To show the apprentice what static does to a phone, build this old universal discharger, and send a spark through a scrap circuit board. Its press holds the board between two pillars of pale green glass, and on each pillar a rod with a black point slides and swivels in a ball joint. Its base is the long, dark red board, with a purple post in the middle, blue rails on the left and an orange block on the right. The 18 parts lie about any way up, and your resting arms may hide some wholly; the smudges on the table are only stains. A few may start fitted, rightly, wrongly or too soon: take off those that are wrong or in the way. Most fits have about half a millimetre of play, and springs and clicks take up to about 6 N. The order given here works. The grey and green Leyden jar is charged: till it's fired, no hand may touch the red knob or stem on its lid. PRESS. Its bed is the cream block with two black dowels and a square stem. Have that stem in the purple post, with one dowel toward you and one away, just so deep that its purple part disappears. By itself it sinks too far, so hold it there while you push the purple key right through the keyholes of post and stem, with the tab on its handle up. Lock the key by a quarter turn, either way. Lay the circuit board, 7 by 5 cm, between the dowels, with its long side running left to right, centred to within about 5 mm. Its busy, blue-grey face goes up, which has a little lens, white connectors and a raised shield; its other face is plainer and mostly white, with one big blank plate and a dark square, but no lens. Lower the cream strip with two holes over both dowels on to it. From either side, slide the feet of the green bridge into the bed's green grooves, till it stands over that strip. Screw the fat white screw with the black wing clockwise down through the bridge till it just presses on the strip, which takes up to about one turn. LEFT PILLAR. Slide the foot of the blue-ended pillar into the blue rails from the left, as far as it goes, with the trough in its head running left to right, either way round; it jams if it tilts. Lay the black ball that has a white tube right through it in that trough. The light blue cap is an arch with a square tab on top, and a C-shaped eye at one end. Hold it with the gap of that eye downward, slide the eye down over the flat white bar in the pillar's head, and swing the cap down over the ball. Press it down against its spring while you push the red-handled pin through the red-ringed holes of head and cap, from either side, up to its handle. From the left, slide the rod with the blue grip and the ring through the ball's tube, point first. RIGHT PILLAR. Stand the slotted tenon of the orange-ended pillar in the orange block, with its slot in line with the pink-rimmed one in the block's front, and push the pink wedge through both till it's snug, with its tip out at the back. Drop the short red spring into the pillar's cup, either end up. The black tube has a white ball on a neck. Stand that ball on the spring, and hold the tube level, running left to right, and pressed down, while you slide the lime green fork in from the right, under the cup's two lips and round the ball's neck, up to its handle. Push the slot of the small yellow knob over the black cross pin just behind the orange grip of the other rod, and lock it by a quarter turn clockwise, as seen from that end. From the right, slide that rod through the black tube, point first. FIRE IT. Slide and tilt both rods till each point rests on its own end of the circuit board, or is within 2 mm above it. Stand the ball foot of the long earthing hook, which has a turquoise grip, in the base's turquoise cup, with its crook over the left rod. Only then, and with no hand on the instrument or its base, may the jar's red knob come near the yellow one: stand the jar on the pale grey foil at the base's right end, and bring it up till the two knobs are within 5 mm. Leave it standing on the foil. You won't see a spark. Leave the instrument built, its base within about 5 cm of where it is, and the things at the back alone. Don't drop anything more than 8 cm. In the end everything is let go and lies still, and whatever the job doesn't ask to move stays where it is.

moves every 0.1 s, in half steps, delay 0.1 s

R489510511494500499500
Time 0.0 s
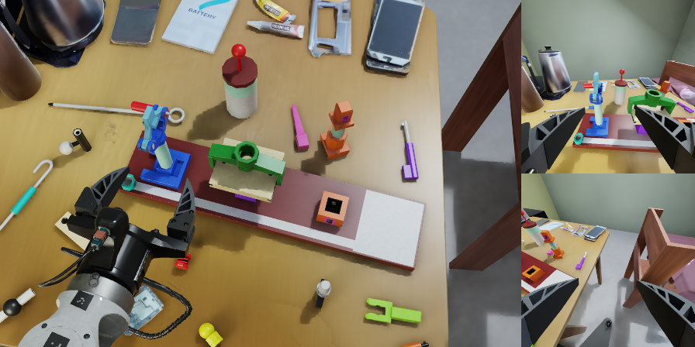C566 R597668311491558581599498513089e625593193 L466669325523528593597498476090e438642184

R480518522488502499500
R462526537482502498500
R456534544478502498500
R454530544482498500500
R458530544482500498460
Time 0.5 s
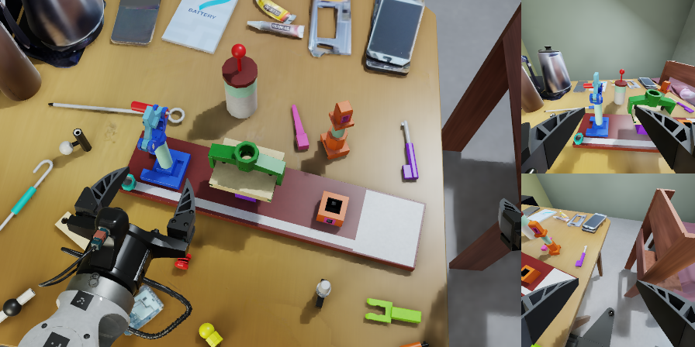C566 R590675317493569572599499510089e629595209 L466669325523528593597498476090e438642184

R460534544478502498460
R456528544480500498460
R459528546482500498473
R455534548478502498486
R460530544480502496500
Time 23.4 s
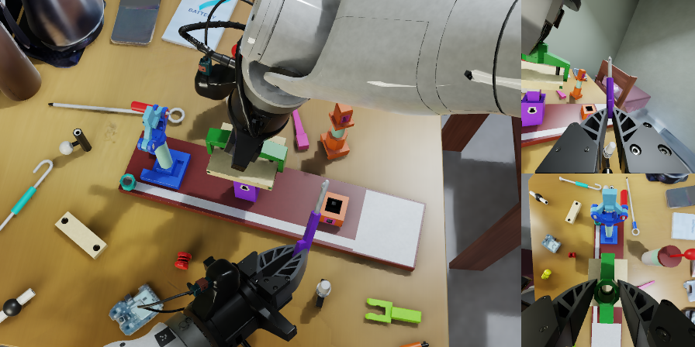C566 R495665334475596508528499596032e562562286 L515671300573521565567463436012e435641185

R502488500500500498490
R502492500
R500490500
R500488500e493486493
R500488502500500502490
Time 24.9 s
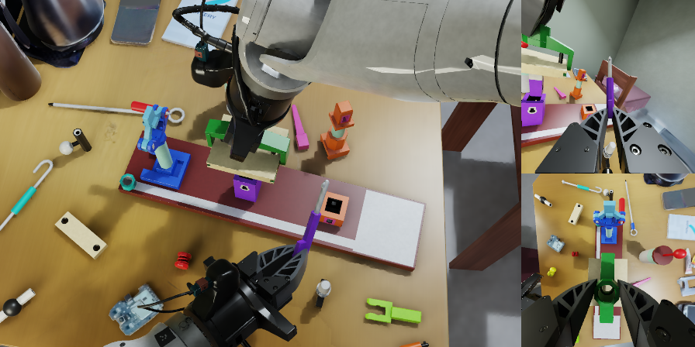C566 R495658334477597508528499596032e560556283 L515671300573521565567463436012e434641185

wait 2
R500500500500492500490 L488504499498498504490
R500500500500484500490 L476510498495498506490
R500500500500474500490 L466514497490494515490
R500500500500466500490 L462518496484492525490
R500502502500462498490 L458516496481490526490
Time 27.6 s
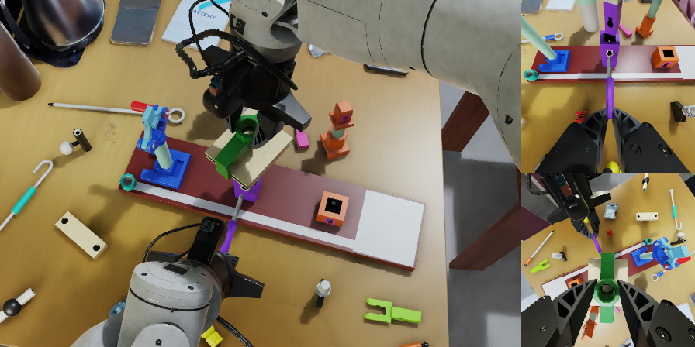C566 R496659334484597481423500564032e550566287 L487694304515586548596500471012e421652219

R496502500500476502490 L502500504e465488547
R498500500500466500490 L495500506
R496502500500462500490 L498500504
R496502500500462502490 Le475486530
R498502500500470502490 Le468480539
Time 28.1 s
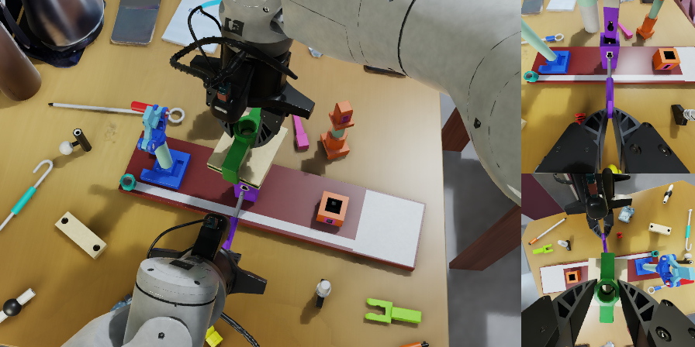C566 R496659333490597477409500540032e547569288 L487694305514587548596500472012e417651225

R496500500500478500490 L494500503
R496500500500490500490 L500500500
R496500500 Le486490517
Le486490517
hold
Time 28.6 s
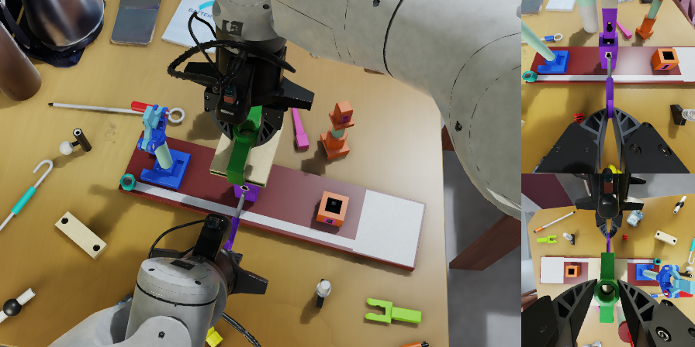C566 R495659333493597476404500528032e545571288 L487694305514586548596500472012e414649229

hold
hold
hold
hold
hold
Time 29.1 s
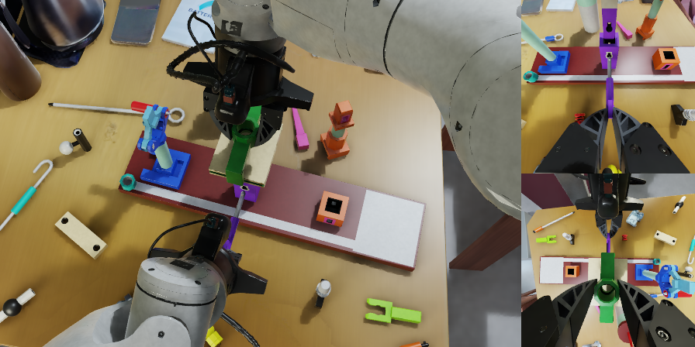C566 R495659333493597476404500528032e545571288 L487694305514587548596501472012e413649230

hold
R500504500
R498506502498500500490
R500508502
R498506500
R498508498
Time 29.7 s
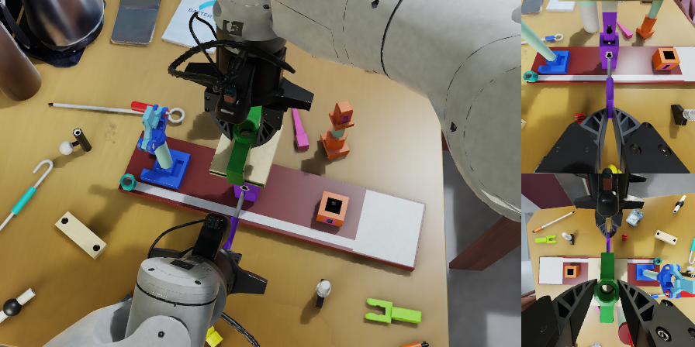C566 R495660334492597475404500529032e545573289 L487694305514587548596501472012e413648231

R498512498
R500514498
R500512498
R500512500
R500512500
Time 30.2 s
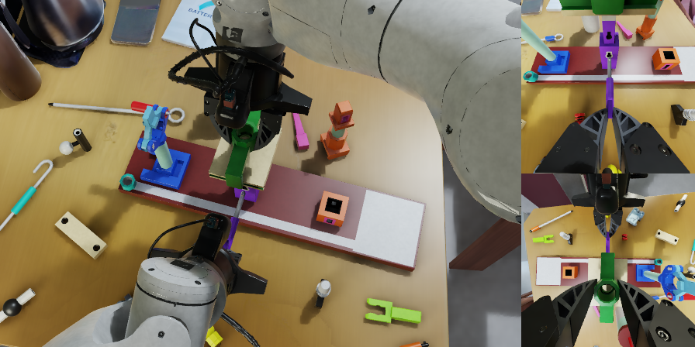C566 R495662333492596475404500529032e545574289 L487694305514587548596501472012e413648231

R500512500
R500510500
R500506500
hold
hold
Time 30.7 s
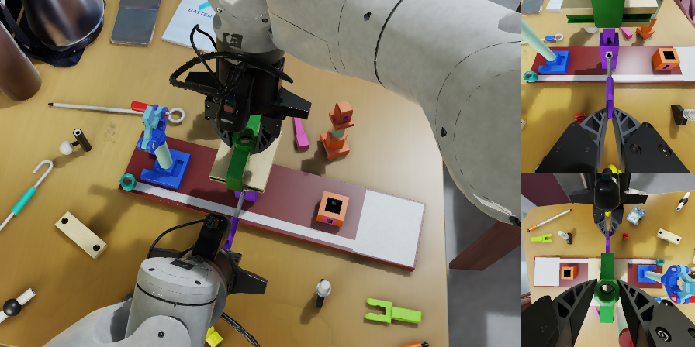C566 R495665333492596475404500529032e544575289 L487694305514587548596501472012e413648231

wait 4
R500504500
R500508500
R502510500
R502510500
R500512500
R500510500
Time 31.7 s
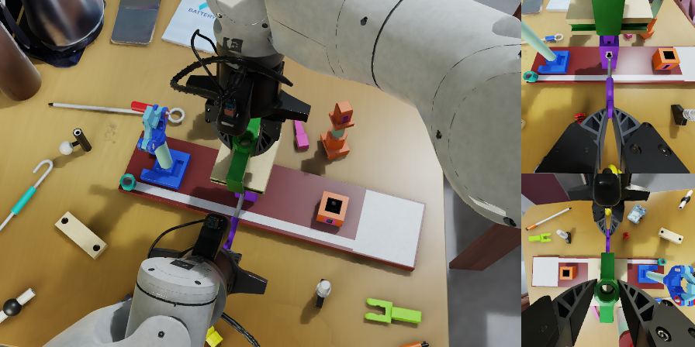C566 R495667334492597475404500529032e544576290 L487694305514587548596501472012e413648231

R500510498
R502510500
R502512498
R500512498
R500510500
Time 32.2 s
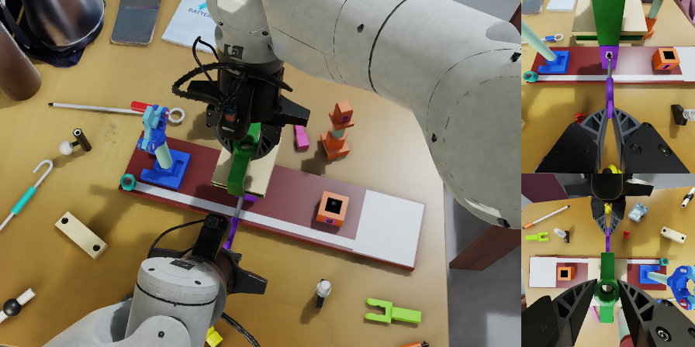C566 R495669333492597475404500529032e544577290 L487694305514587548596501472012e413648231

R502510500
R502506500
hold
hold
hold
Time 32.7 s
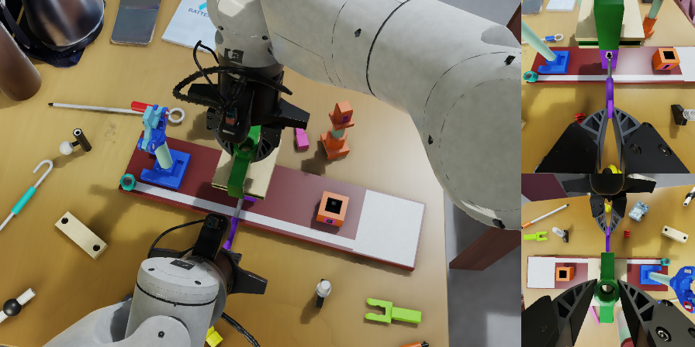C566 R495671333492597475404500529032e544578290 L487694305514587548596501472012e413648231

L500502502498502502490
L500502504
L501500510e489492533
L501500508e484486541
L499498514
L502498516
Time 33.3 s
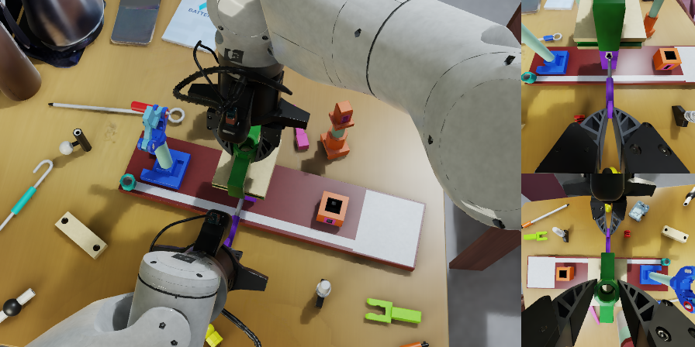C566 R495671333492597475404500529032e544578290 L487695306513587547596501472012e411647236

L503500512e497494530
L505500511e495490534
L503500514
L503500512
L503500512
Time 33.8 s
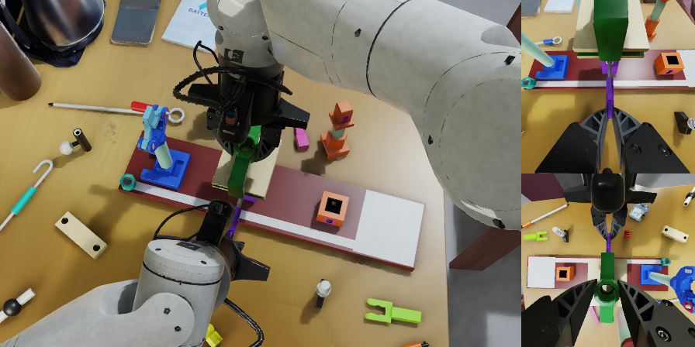C566 R495671333493597475404500529032e544578290 L488695309513587547596501471012e410646241

L505500515e499494530
L505500513e495490534
L503498512
L503498514
L503498512
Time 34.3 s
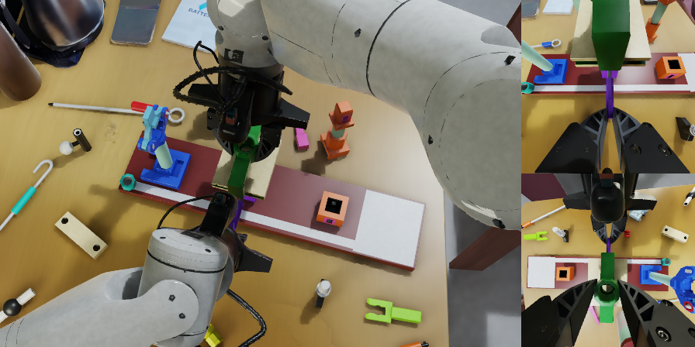C566 R495671333493597475404500529032e544578290 L489695312513587547596501471012e410645246

L505498513
L505498515e499492526
L505498513e497490528
L503498514
L504498517
